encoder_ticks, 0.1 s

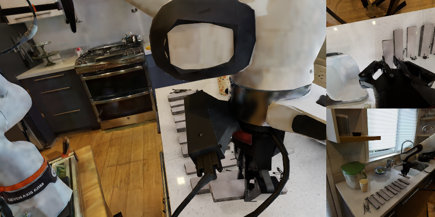R joints -27 12 -15 -117 5 127 -13, 432 -379 59, -2 3 -100, 54 84 1, 36. Camera 241 -516 369, 33 80 -49, 87 -46 -17
1742,2190,1875,718,2107,3493,1898,36

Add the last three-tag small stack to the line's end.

1737,2139,1873,622,2091,3562,1832,0
